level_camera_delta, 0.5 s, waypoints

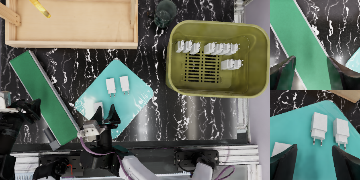R -97 657 -65, -14 23 96, 92 -34 21, 56. L -354 572 -31, -2 59 81, 100 0 2, 51. Camera 741, 4 100 1, 100 -4 0

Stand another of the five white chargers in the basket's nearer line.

R475509481505505529500 L500500500500500500500
